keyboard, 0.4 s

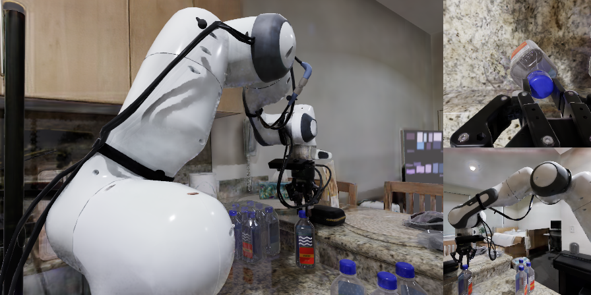R 264 214 846, -1 100 -1, -56 1 83, 30. Camera 415, 0 -1 100, 100 3 0

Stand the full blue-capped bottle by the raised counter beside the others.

> d17 s93 x30
